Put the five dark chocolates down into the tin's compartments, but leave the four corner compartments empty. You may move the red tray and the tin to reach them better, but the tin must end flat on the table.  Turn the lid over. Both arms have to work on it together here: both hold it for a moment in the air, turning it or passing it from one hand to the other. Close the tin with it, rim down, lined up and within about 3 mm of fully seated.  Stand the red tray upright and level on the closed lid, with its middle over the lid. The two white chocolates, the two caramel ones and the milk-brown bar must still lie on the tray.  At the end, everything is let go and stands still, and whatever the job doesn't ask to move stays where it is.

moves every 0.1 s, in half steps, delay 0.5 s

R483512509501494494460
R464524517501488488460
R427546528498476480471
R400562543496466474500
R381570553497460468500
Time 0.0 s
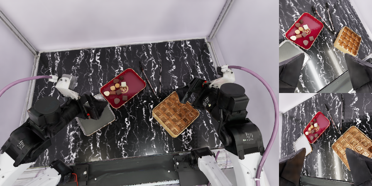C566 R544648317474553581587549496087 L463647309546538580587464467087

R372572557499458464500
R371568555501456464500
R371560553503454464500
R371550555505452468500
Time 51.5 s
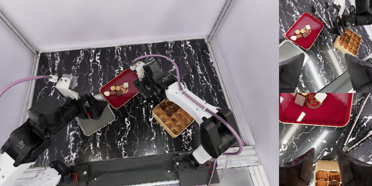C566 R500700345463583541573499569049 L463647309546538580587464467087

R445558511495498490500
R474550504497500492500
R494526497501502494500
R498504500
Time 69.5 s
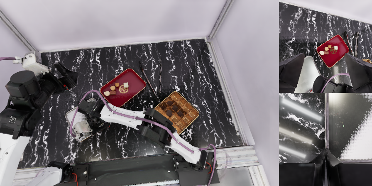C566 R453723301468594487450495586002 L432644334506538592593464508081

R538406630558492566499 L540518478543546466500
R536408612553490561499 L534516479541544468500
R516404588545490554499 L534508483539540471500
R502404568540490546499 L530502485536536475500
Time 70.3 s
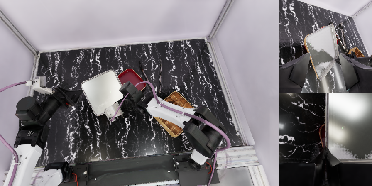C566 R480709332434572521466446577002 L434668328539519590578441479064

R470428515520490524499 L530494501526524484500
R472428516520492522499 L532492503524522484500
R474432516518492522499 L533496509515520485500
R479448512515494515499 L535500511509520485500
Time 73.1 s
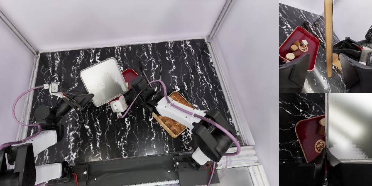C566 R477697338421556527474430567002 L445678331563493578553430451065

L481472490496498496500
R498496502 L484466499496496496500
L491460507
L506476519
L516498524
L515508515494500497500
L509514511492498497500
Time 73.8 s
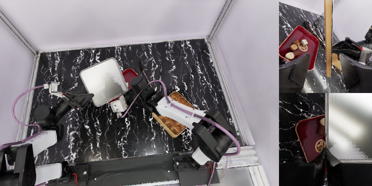C566 R477698338422556527474430567002 L444676330562493578552429452065

L497508506496496500500
L496502504
L496502504
L498502502
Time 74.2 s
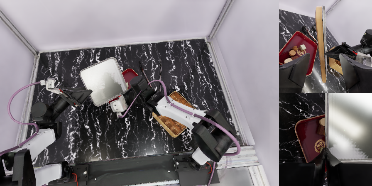C566 R476697338421556527474430567002 L446672333563491577552430450065

hold
hold
hold
hold
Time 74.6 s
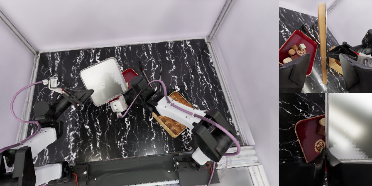C566 R476697338421556527474430567002 L446673333562492578552429452065

hold
L500498498500502500460
L500498498500500500460
L500496498502500500460
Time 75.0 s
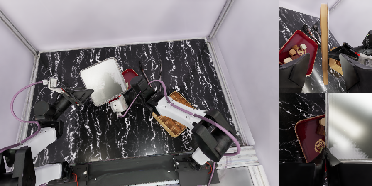C566 R476697338421556527474430567002 L445673334561493579552429453065

L500496498502500500474
L500496498502500500479
L498496500502500500489
L498496500502500500489
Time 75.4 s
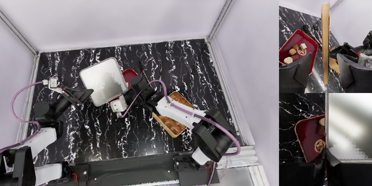C566 R476697338421556527474430567002 L446674334561493579552428453026

L498496500502500500489
hold
hold
hold
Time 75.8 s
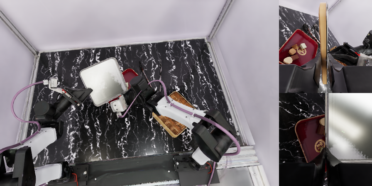C566 R477697338422556527474430567002 L446674334561493579552429453013

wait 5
R500500500500498500526
R500500500500498500526
R500500498500498500522
R502504496
R503508494
R505508494
R504508496
R518494484496500496500
R533478469494500495500
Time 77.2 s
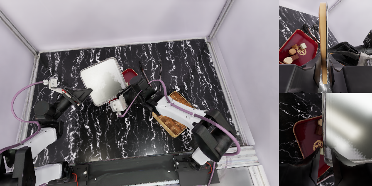C566 R476696339421555527474429566027 L446674334561493579552429453013

R546462458492508497500
R556446455490516499500
R572450454480538502500
R586466462466558503500
R605486469458570502500
R613494474457574504500
R622504485457574504500
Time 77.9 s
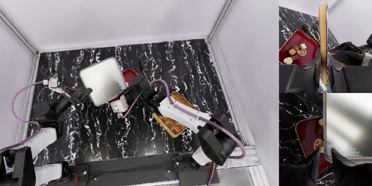C566 R479689335420553528475429566027 L446673334561493579552429453013

R629510494459576504500
R632518506459578504500 L512496497509500509490
R632526508459578504500 L522490496519500516490
R632532510457576506500 L545484490535500531490
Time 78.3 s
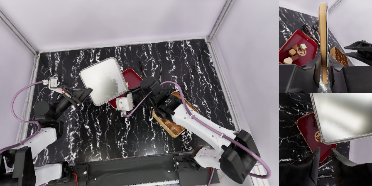C566 R490679331425552541497435576027 L446673334561493579552429453013

R629534512459576506500 L564482486546500542490
R629534514459576506500 L576486481554500549490
R623530513461574509500 L578494481556498551490
R621524515463574511500 L578506483556496551490
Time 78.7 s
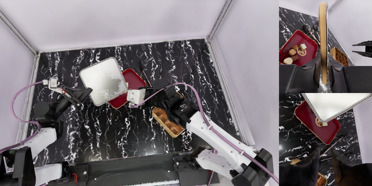C566 R506675330437554556526447581027 L447672333562492578553431450013

R619514517467574511500 L578514483554496551490
R615504520469574511500 L578518483556494551490
R613506520469572511500 L576516483558494551490
R613514520465572511500 L578516485558494551490
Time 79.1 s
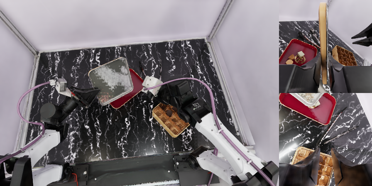C566 R524678333455562564555463575027 L460667329569484571560458432013

R613522518465572511500 L577518487558494551490
R611520516465574511500 L581522491558496551490
R611518514465574511500 L585522494560496552490
R611516512465574511500 L585526494559496554490
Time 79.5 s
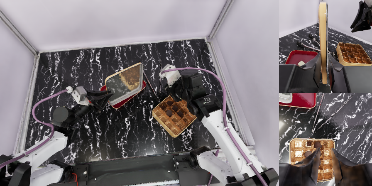C566 R541678337474569568580476555027 L475668323576481562562492422013

R612514510465574511500 L587526492559496554490
R606512506467568509500 L587530490559498554490
R598510503469564509500 L587538492557498553490
R576506499475550506500 L587548490557498555490
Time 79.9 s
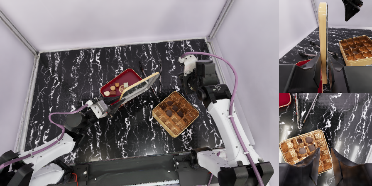C566 R557679341491578562595488528027 L489670318583482553556528422013

R559504495480540504500 L589554488557498557490
R535506487484526501500 L590556486557500557490
R520506484488516499500 L590556486557500557490
R512508483490510497500 L586562486559500558490
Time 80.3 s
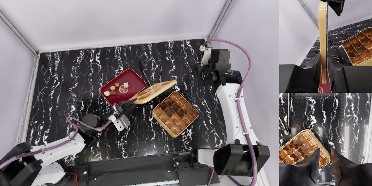C566 R573680346505585552600497496027 L503670315588484545545560434013

R509506485492508497500 L586568484559500558490
R509506487492508495500 L584576481559502556490
R509506489492508495500 L582582483557502555490
R509504491494508495500 L566590486550502551490
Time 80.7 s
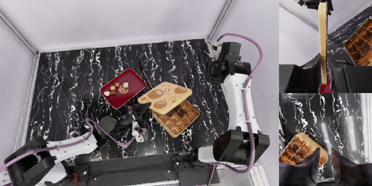C566 R579679347509588546598499483027 L517674312592492538527584453013

R509502495496506498500 L551594489542502546490
R504502496 L529594495529502533490
L514590499520500524490
L506586503513500515490
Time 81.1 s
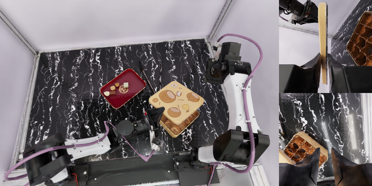C566 R579680346510589545598498481027 L530681309594502534506597478013

L502576500507500509490
L500554498506500505490
L498536496
L496524496
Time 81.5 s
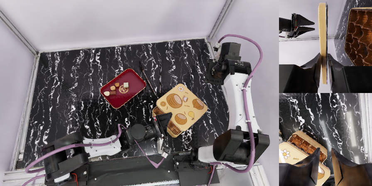C566 R580680345512590543598497479027 L536692308593513533488599494013

L494522495
L494526495
L494528495499500506490
L494530495499500506490
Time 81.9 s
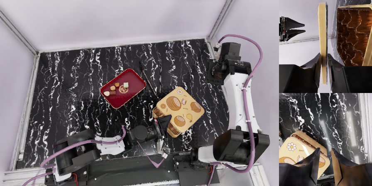C566 R580680345513590543598497478027 L536699308593515534486599497013

L495530493499500508490
L494522495
L498510496
hold
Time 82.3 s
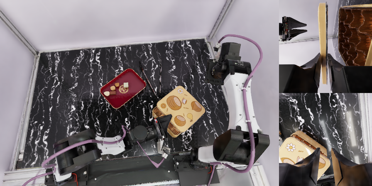C566 R580680345513590543598497478027 L536698309593512534488599498013

hold
hold
L498512496498500498490
L499524494498502496490
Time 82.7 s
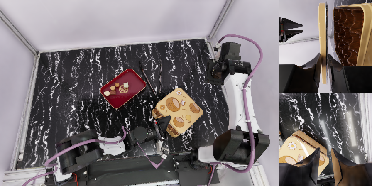C566 R580680345513590543598497478027 L536702308593515534484599498013

L499536494496502498490
L498542496
L500534498
L502520500496500496490
L502512500
L500510500
L500508500
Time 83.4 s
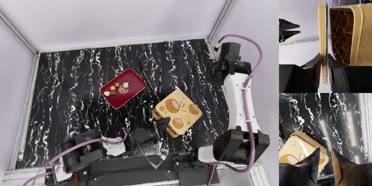C566 R580680345513590543598497478027 L535708307593517534483598497013

L500508500
L494508499
L486506499
L478508500
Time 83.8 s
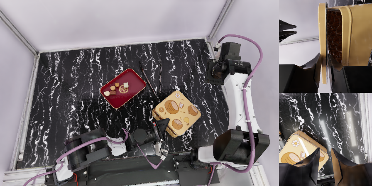C566 R580680345513590543598497478027 L535709307593516534484599498013

L472508501
L472508503
L474508502
L478506504496500504490
L484506505494500503490
L487504507494500503490
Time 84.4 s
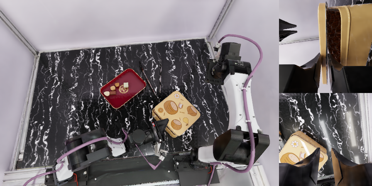C566 R580680345513589543598497478027 L533710307593515534485599498013

L487504507492500497490
L487504507491500489490
L487510507489500489490
L489516507489500489490
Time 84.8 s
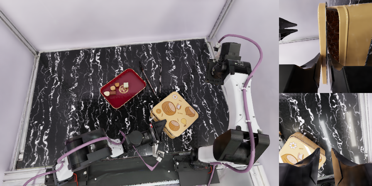C566 R580680345513589543598497478027 L531710306593514534486599499013

L491522505491500493490
L491520505490500497490
L493518505492500499490
L493516505492500501490
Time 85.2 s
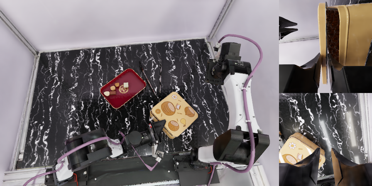C566 R580680345513589543598497478027 L531710306593512534489599497013

L493516507492500501490
L493518507492500501490
L493518505492500501490
L493518505492500503490
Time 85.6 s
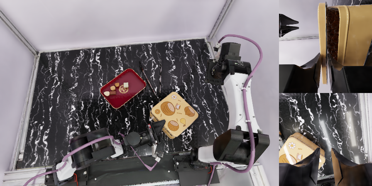C566 R580680345513589543598497478027 L531711306594508534492600497013

L494518503494500503490
L496516502495500506490
L500508498
L500506498
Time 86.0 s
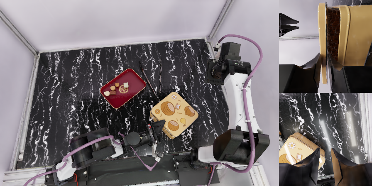C566 R580680345513589543598497478027 L531711306594507534493600496013

L500504498
L500504498
L500506500
L500504498
